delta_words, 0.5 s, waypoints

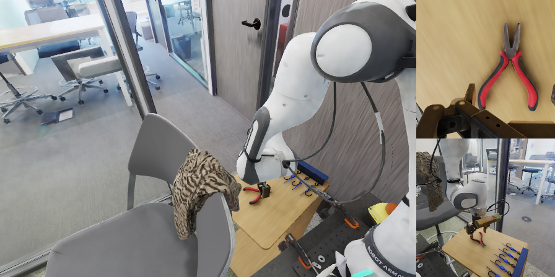R 141 768 499, -4 100 -2, 24 -1 -97, 87. Camera 840, -6 67 74, 100 9 0

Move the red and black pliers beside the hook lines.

R left 1 down 30 tipaway 0 close 1
